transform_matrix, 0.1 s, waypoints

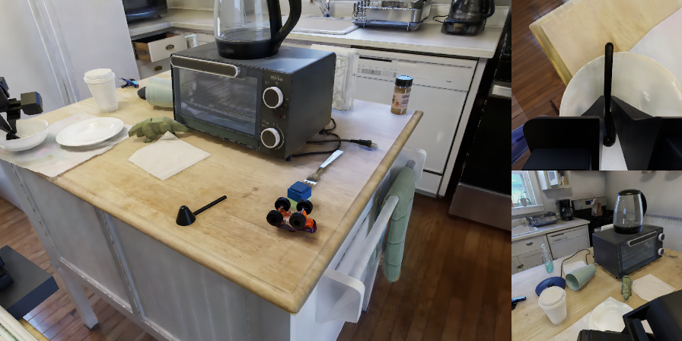R 282 424 46, 22 31 -93, 82 -58 0, 5. Camera -68 -550 405, 71 46 -53, 52 -85 -4
matrix: 0.533 0.817 0.219 0.282 0.756 -0.576 0.310 0.424 0.379 0.001 -0.925 0.046; gripper: 0.005

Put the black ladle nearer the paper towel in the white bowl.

matrix: 0.532 0.819 0.217 0.282 0.755 -0.574 0.316 0.424 0.383 -0.004 -0.924 0.040; gripper: 0.000
